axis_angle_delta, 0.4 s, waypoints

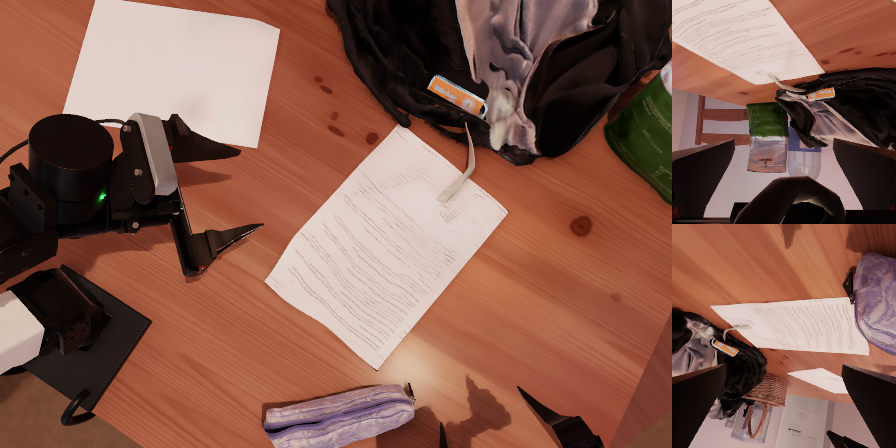R 168 -168 155, 51 49 -70, -82 52 -23, 88. L 236 181 185, 64 -57 -52, 64 76 -5, 88. Camera 144 7 752, 20 11 -97, 52 -85 1

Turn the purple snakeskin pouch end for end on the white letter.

right position: -3.0 3.8 -0.7; rotation: -0.59 0.10 0.80 28.0
